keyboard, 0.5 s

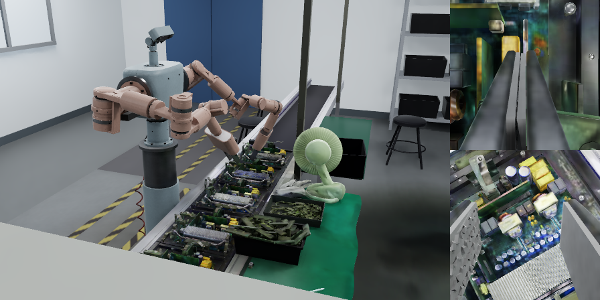R 40 690 1777, 38 81 44, 65 10 -76, 39. L 151 844 2182, -38 92 13, 33 0 94, 0. Camera 893, 0 34 94, 100 0 0

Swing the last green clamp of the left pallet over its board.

L> d1 r11 s2
